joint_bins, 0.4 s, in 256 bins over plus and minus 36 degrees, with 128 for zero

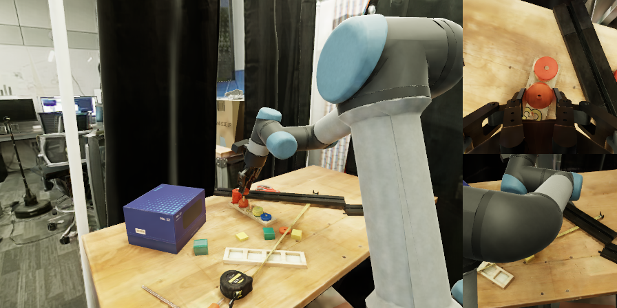R joints -210 -70 98 -134 -77 -39, 660 -162 90, 34 5 -94, 18 -98 1, 33. Camera 52 474 444, 71 -66 -25, -69 -73 -3

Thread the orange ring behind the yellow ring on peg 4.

128 128 128 128 128 128 51
